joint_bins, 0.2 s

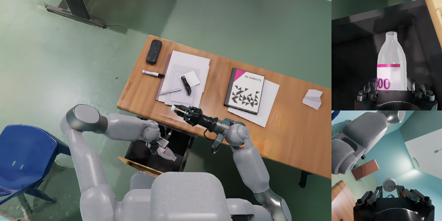R joints -61 48 20 114 -11 33 -29, 437 -28 215, 39 92 5, 35 -20 92, 29. L joints -27 -68 104 -99 -34 22 30, 321 37 -170, -13 -18 -98, -83 55 1, 61. Camera 73 16 1233, 33 0 -95, 2 -100 1

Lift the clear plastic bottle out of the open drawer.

126 122 143 145 67 137 135 0 108 136 123 110 121 134 138 59
